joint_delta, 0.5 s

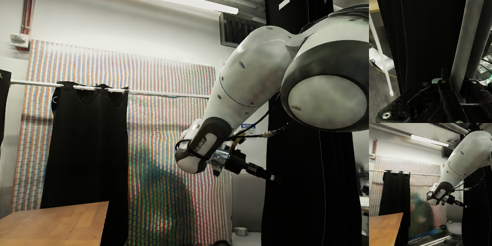R joints -82 -41 91 -114 -13 74 -63, 371 -8 236, -50 -75 -43, -83 56 0, 12. Camera -77 504 328, 90 -39 17, -39 -92 -5

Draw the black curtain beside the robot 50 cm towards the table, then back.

R416394636783627276543488
